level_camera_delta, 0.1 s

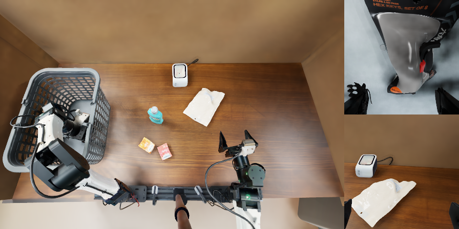R 267 701 180, -10 5 99, 100 0 10, 104. L -452 812 200, -1 100 -1, 98 0 -21, 72. Camera 885, 0 93 36, 100 0 0

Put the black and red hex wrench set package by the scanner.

R500500500500500500500 L520516514509502495500
